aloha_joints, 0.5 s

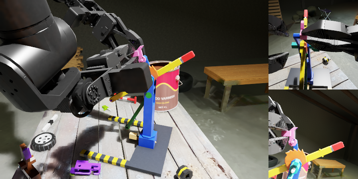R joints 47 -161 -7 -120 160 -14 75, 516 -50 326, 58 81 5, 23 -10 -97, 14. L joints 48 147 52 -124 49 38 1, 541 1 300, 65 -43 -63, -56 30 -77, 39. Camera 424 -588 467, 16 90 -41, 99 -17 0
[0.839, 2.569, 0.911, -2.172, 0.850, 0.667, 0.012, 0.42, 0.818, -2.805, -0.128, -2.098, 2.797, -0.244, 1.310, 0.15]

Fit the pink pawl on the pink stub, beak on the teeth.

[0.839, 2.569, 0.911, -2.172, 0.850, 0.667, 0.012, 0.42, 0.780, -2.708, -0.135, -2.000, 2.735, 0.201, 1.145, 0.00]
